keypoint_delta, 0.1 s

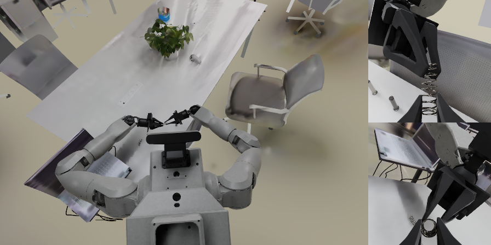R -135 1138 626, -89 2 -45, -40 -50 77, 15. L -172 1155 622, 96 29 4, 3 1 -100, 15. Camera 1362, -1 88 48, 100 2 0

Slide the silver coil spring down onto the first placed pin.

R500500500497496506503503495 L500500500501500468499500532
